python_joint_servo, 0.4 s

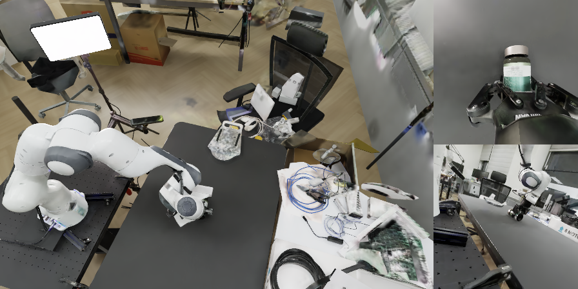R joints 19 36 -8 -114 46 146 60, 577 154 21, -2 34 -94, 100 5 0, 64. Camera 770 -262 1188, -14 56 -81, 97 24 -1
arm.servo_j([0.324, 0.636, -0.136, -1.997, 0.806, 2.543, 1.043])
arm.gripper.move(0.064)

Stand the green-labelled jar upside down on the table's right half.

arm.servo_j([0.463, 0.541, -0.285, -2.049, 0.615, 2.522, 1.226])
arm.gripper.move(0.040)
